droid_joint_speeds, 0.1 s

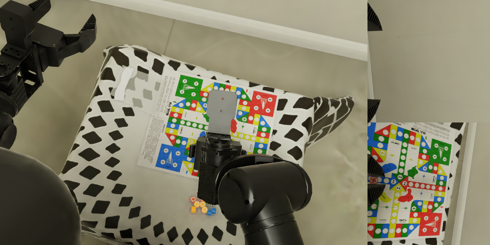R joints -5 -19 27 -103 -51 57 -39, 410 -120 61, 50 8 -86, 15 -99 0, 11. L joints -1 10 -5 -89 8 10 -3, 578 218 184, 95 -14 -27, -15 -99 0, 94. Camera 95 -131 967, 35 9 -93, 25 -97 0

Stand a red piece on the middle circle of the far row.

[-0.59, 0.02, 0.13, 0.55, 0.11, 0.05, 0.46, 0.95, 0.00, 0.00, 0.00, 0.00, 0.00, 0.00, 0.00, 0.00]
